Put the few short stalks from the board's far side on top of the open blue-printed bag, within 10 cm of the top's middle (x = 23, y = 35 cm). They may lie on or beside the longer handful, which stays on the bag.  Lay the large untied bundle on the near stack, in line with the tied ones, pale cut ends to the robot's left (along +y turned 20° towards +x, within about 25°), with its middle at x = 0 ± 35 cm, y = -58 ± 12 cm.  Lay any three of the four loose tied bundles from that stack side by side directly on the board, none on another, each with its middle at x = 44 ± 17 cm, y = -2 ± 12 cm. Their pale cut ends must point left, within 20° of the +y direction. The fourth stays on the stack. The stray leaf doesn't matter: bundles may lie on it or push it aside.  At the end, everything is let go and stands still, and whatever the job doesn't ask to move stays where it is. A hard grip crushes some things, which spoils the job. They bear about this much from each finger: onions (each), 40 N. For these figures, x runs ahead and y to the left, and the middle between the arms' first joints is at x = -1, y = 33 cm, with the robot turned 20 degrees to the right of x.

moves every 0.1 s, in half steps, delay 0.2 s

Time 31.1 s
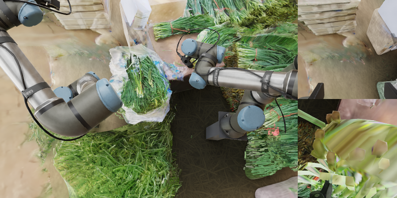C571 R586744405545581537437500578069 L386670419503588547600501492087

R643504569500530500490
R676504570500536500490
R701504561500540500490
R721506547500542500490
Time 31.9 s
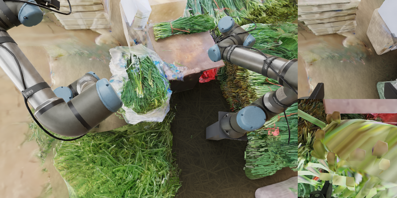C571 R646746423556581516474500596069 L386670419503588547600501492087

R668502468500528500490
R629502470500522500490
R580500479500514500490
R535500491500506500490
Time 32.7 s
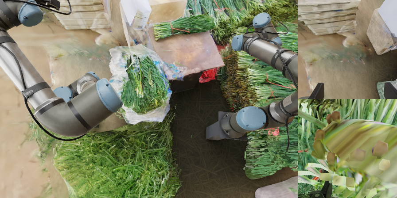C571 R688746416558581501498500600069 L386670419503588547600501492087

R501510502
R500522500501500497490
R500530500
R500530500
R501528502
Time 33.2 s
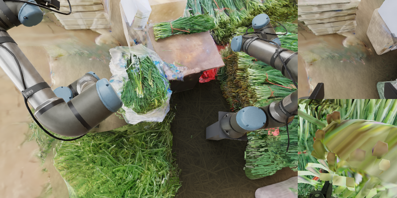C571 R688748417559581501498500600069 L386670419503588547600501492087

R500530500
R502530499
R502530499
R502530499
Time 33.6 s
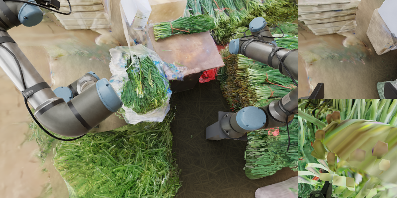C571 R688754417559581502498500600069 L386670419503588547600501492087

R500530500
R500526500
R500522500
R499516498
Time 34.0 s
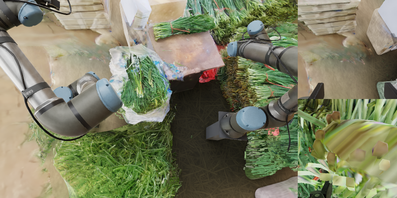C571 R688759417559581502498500600069 L386670419503588547600501492087

R499514498
R500510500
R500510500
R500506500500500500519
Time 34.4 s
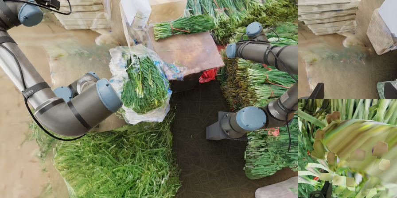C571 R688762417559580502498500600069 L386670419503588547600501492087

R500502500500500500519
R500500500498500501519
R499500498498500501512
R491490500
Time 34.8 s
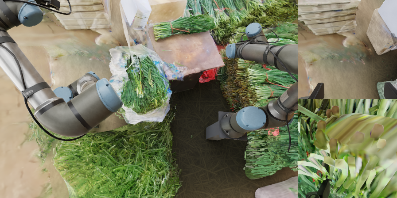C571 R688762417560580502498500600082 L386670419503588547600501492087

R482478499
R462452499
R450432501
R444418497
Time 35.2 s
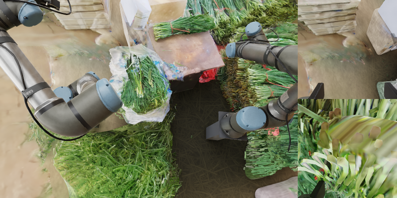C571 R687760416559580501498501600087 L386670419503588547600501492087

R447416493
R476420476501490502500
R503422459501480502500
R531428442500472500500
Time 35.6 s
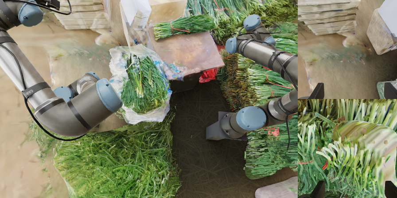C571 R678746415559580501497500600087 L386670419503588547600501492087

R539432441500474500500
R528460461500484500500
R512482483500494500500
hold
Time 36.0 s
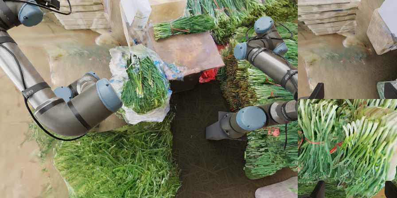C571 R682733406558581510482500598087 L386670419503588547600501492087

hold
hold
hold
R506504493
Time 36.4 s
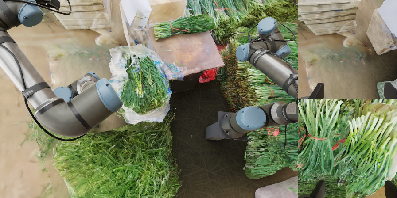C571 R683732405558581511481500598087 L386670419503588547600501492087

R523512479494502505500
R548526456487504510500
R572538432481506515500
R586548408479506521500
R595556385478506525500
R595560369479506531500
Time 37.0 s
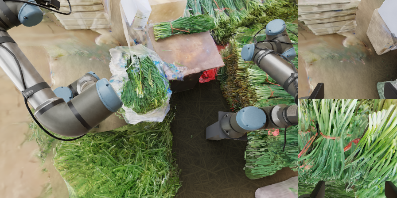C571 R692737397553585503483507598087 L386670419503588547600501492087

R591562356483506534500
R578560348486504537500
R567558342492504536500
R553554345499502536500
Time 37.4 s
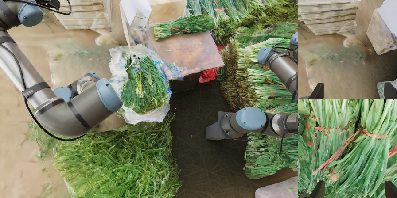C571 R709748373535593490484516597087 L386670419503588547600501492087

R538548351504502533500
R525542361510500531500
R515534377513500525500
R509528393515500519500
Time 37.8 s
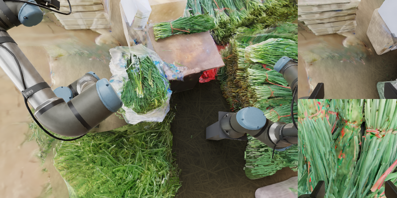C571 R718757345514598489482513598087 L386670419503588547600501492087

R503522415513500514500
R500516436511500510500
R498510461507498506500
R499504483
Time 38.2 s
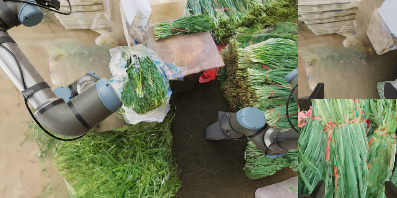C571 R720762327502600498481503598087 L386670419503588547600501492087

hold
hold
hold
hold
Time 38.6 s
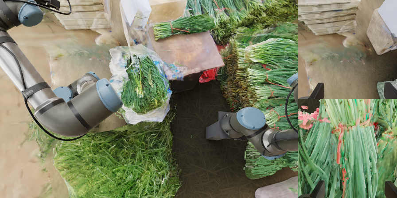C571 R720763323500600500480500598087 L386670419503588547600501492087

R500512500501502502500
R502522499
R502532499
R500532500
R498532501
R497530499
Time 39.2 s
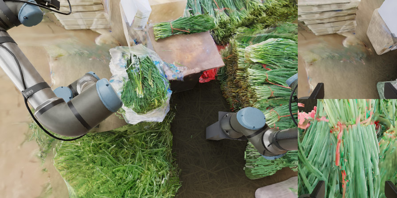C571 R720766323500600500481500598087 L386670419503588547600501492087

R499530498
R500532500
R500532500
R498532501
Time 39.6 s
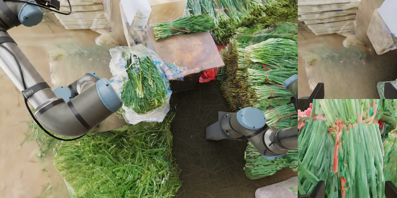C571 R720772323500600500481500598087 L386670419503588547600501492087

R497528499
R497524499
R498516501
R500514500
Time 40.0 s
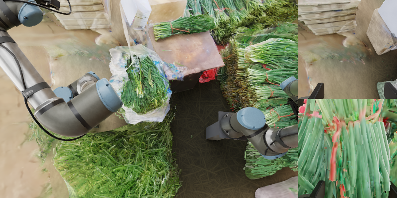C571 R720777323500600500481500598087 L386670419503588547600501492087

R500508500500500500460
R499504498500500500460
R497500499500500500460
R498500501500500500460
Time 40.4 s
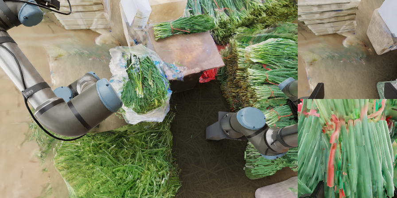C571 R720780323500600500481500598077 L386670419503588547600501492087

R499500498498500501460
R499500498498500501460
R499488498500500500460
R499476498
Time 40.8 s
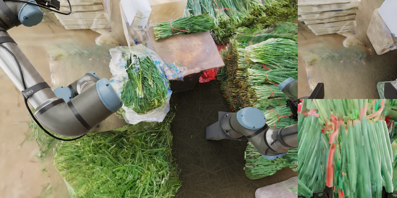C571 R720779323499600500481500598063 L386670419503588547600501492087

R500448500
R503430501
R502400504
R500384504
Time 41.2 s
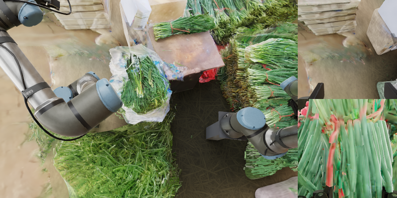C571 R720774323499600500481500598063 L386670419503588547600501492087

R486374517
R473380528
R455390542
R447396548
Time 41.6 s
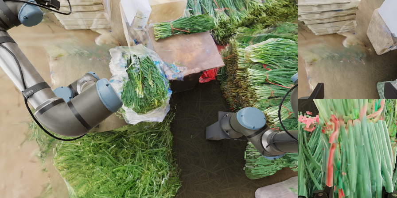C571 R718754324499600500481500598063 L386670419503588547600501492087

R438404557
R436406557
R432412559
R431412562
